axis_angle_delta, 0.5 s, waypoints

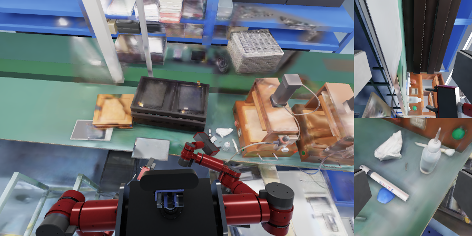R 425 -276 126, 37 -63 -68, -86 -51 0, 78. L 344 119 40, 91 -41 0, 0 0 100, 78. Camera -104 -15 1253, 54 -3 -84, -4 -100 0

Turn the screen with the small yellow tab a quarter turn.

right position: 0.0 0.0 0.0; rotation: 0.89 -0.03 0.46 0.1; gripper: 7.8
left position: -0.8 0.2 0.2; rotation: 0.44 -0.02 -0.90 1.3
